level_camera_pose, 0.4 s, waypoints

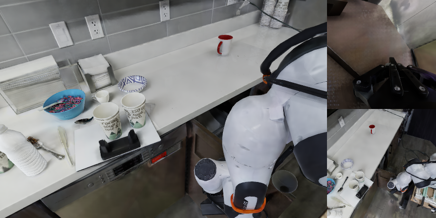R 197 820 362, 30 93 19, -95 29 10, 0. Camera 517, -4 65 76, 100 7 0
R549705340530593519405529510000

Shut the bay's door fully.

R564705350524594526403525498000
